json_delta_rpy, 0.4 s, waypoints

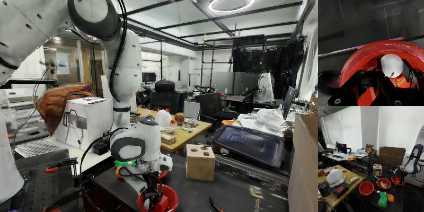R 435 -121 50, -1 1 -100, -9 100 1, 39. Camera 164 -563 564, 57 80 -21, 82 -58 1

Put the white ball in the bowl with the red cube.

{"arm": {"position": {"x": 0.6, "y": -1.7, "z": 0.2}, "rotation": {"roll": -0.1, "pitch": -0.1, "yaw": 0.0}, "grip": 0.45}}
